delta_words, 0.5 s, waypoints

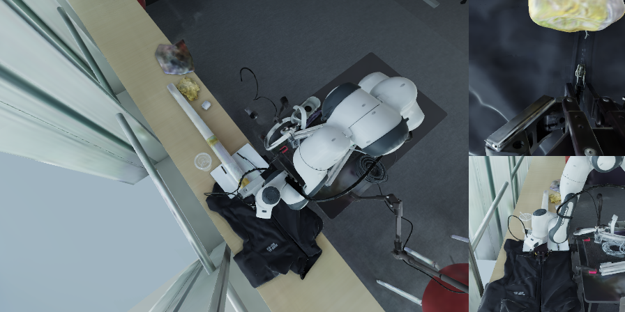R 144 1068 55, 0 100 1, 79 -1 61, 17. Camera 1102, 0 96 28, 100 0 0

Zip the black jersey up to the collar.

R right 37 up 1 near 48 tipaway 0 close 17
